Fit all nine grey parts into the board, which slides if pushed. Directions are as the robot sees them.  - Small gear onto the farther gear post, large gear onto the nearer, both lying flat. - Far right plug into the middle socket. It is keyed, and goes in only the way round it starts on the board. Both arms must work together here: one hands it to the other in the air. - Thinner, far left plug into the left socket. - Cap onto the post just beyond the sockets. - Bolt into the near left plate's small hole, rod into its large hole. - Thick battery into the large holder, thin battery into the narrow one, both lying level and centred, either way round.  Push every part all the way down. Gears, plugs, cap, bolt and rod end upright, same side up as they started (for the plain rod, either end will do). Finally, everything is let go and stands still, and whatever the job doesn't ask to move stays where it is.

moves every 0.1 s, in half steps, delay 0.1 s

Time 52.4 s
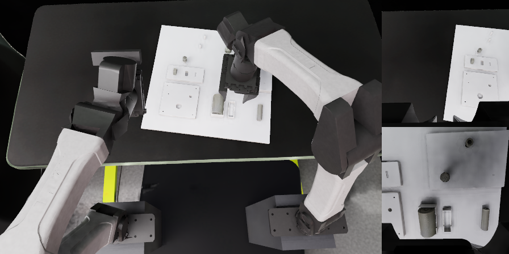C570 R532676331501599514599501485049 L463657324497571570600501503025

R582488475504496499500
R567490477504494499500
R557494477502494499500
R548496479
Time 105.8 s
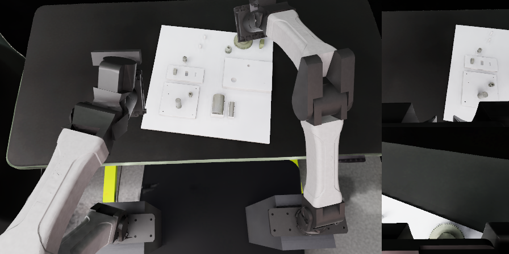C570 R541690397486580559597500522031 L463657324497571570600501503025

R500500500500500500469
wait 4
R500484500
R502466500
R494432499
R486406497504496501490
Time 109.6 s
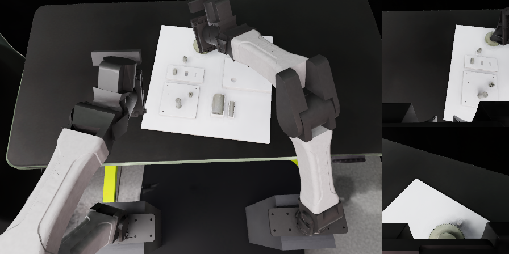C570 R507686388466566567590500544031 L463657324497571570600501503025

R500486502
R501490502
R501494502
hold
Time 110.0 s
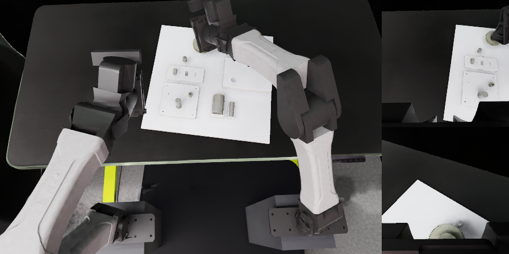C570 R507684389466566567589500545031 L463657324497571570600501503025

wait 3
R498502500
R496504499
R496508499
R496510499
R496514499
R497516497
R497522497
R497526495
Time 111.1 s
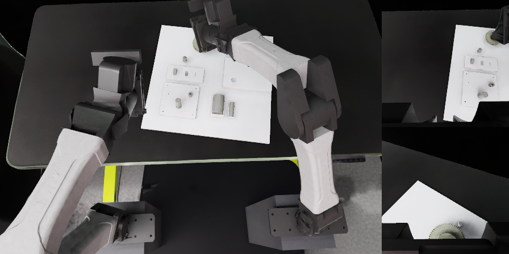C570 R507684389466565568589500545031 L463657324497571570600501503025

R497522497
R497522495
R496522499
R496522501
R495522503
R495522505
R494522507
R494520509
R493520511
R492520515
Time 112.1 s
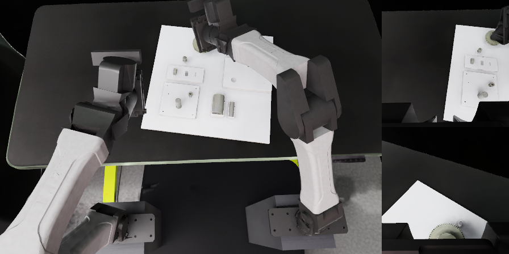C570 R507684389466565568589500545031 L463657324497571570600501503025

R495524513
R495530511
R496538507491500496490
R496540507483500494490
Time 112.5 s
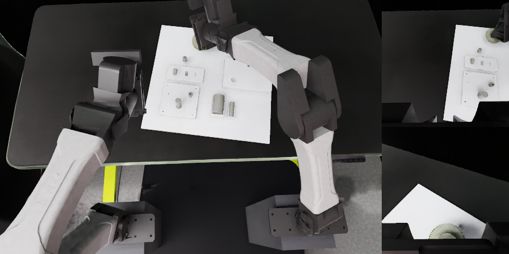C570 R507682389466565568589500545031 L463657324497571570600501503025

R495540511482500491490
R495544513482500491490
R495548511483500492490
R495550511485500494490
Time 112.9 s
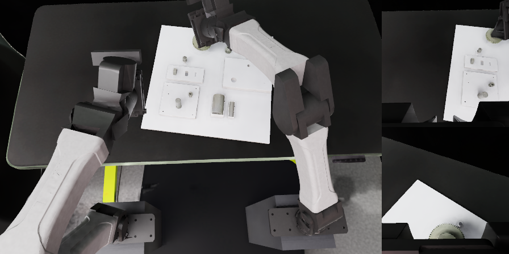C570 R507682390469572562589500545031 L463657324497571570600501503025

R496554509485500494490
R496554509487500495490
R496556509487500495490
R496556507489500495490
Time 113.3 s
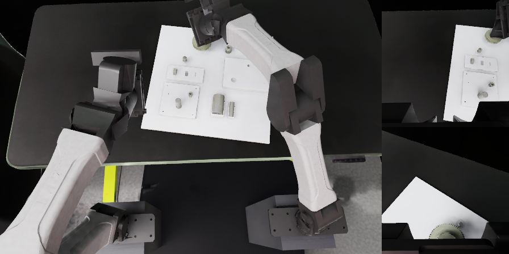C570 R506683390471576558589500545031 L463657324497571570600501503025

R496556507491500496490
R499554506491500496490
R499550504492500498490
R499546506492500498490
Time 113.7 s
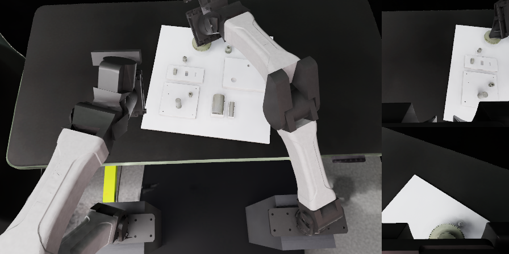C570 R506685390472578556589500545031 L463657324497571570600501503025

R499544504492500498490
R497544505494500499490
R499548504
R499550504494500499490
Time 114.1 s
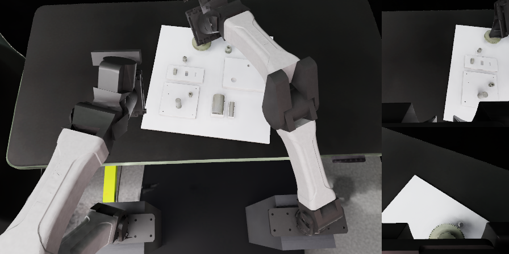C570 R506684390472578556589500545031 L463657324497571570600501503025

R500550502494500499490
R500550502494500499490
R500546502494500499490
R500534500494500499490
R500530498495502497490
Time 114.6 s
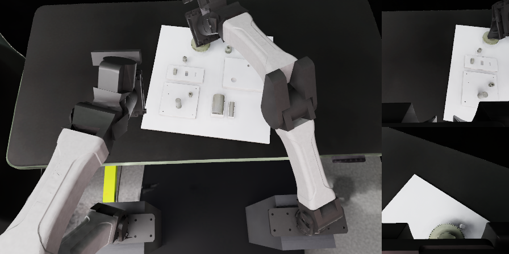C570 R505689391471579554589501546031 L463657324497571570600501503025

R502510500
R504498501
R504498499
hold
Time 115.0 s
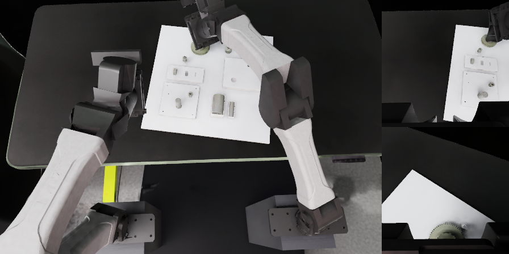C570 R506690391472579554589501545031 L463657324497571570600501503025

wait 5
R502498500500500500518
R502498500500500500518
R500496500500500500518
R495494503
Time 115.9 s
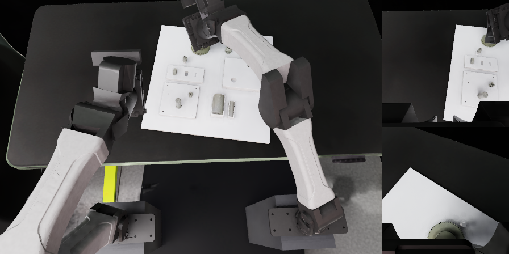C570 R506691390473580554590500544050 L463657324497571570600501503025

R496474501
R499454498
R508432494505500505500
R516414494509500506500
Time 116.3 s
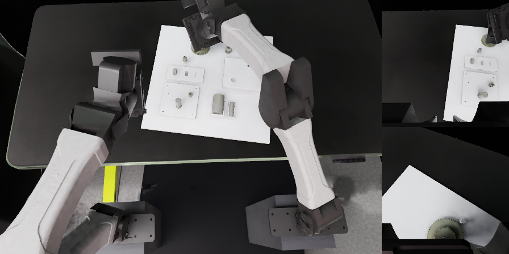C570 R507690389474582552590500544049 L463657324497571570600501503025

R529414484511502507500
R539412483513504507500
R549424483514508510500
R556440483513510507500
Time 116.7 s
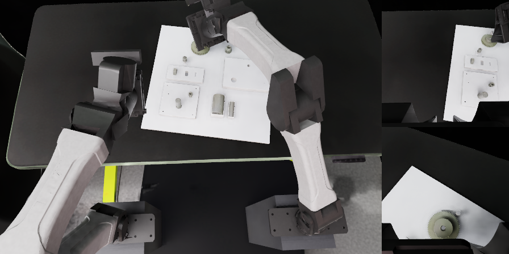C570 R511682386474579555590500543049 L463657324497571570600501503025

R561454476509510506500
R562458472509510506500
R562458474511510507500
R559456475513510507500
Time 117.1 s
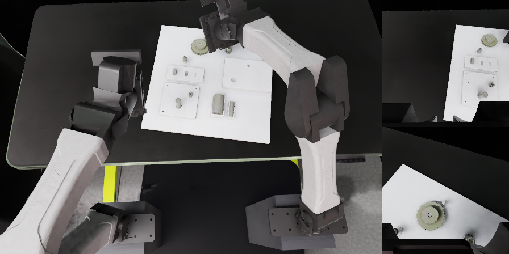C570 R520681382476578558592500538049 L463657324497571570600501503025

R552458480513508507500
R534462486509506504500
R523476491507504504500
R518484494507502504500
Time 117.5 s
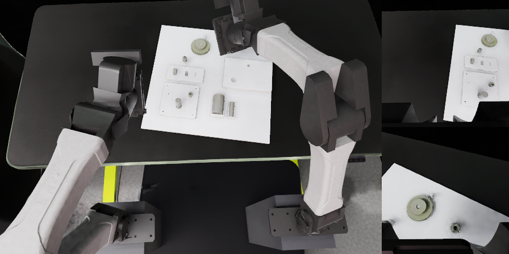C570 R526680380477575562594500535049 L463657324497571570600501503025

R520490493505502503500
R522488495505502503500
R519482498507502504500
R517480498507502504500
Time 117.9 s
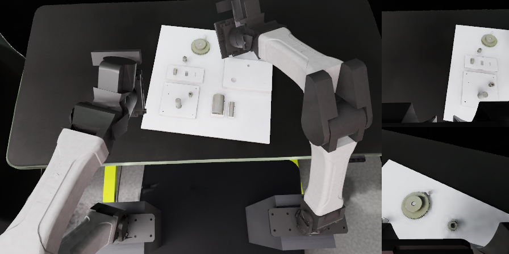C570 R528683380478575562594500534049 L463657324497571570600501503025

R515482497507502504500
R515478497507500504500
R513474497507500504500
R511470498507500504500
